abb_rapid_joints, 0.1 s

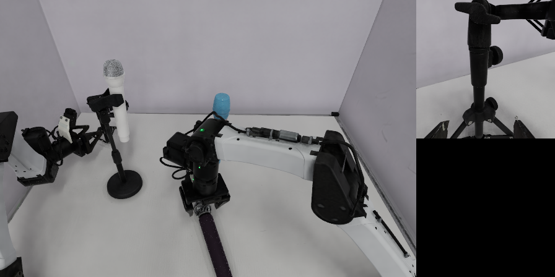R joints 61 138 126 -76 0 43, 232 16 85, 1 4 -100, -32 95 3, 71. L joints 13 131 58 68 43 2, 531 403 101, 86 -51 -8, -51 -86 2, 66. Camera -182 8 680, 76 0 -65, 0 -100 1
T_ROB_R: MoveAbsJ [60.8,137.6,126.3,-76.2,-0.2,42.6], vmax, fine, tool0;
T_ROB_R: g_MoveTo 70.9;
T_ROB_L: MoveAbsJ [13.1,131.4,58.1,67.7,43.3,2.3], vmax, fine, tool0;
T_ROB_L: g_MoveTo 65.8;

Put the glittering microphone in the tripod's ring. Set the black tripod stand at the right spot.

T_ROB_R: MoveAbsJ [60.5,137.5,126.4,-78.9,0.2,43.9], vmax, fine, tool0;
T_ROB_R: g_MoveTo 71.5;
T_ROB_L: MoveAbsJ [13.2,130.8,58.0,67.1,43.6,2.2], vmax, fine, tool0;
T_ROB_L: g_MoveTo 64.7;
